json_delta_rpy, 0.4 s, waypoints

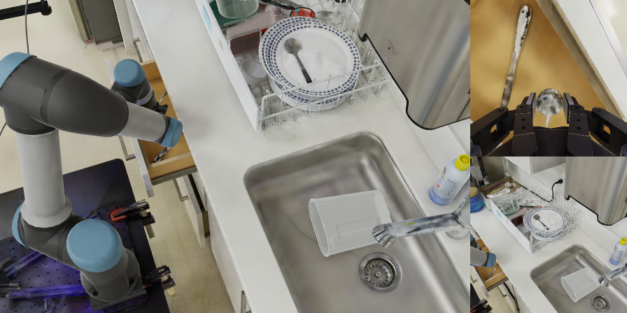R 238 448 -56, 14 17 -98, -81 59 -1, 33. Camera 132 -587 1419, 17 47 -86, 94 -34 0

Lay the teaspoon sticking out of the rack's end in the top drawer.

{"arm": {"position": {"x": 12.8, "y": 0.6, "z": -24.4}, "rotation": {"roll": 0.3, "pitch": 0.0, "yaw": -15.3}, "grip": 0.00}}
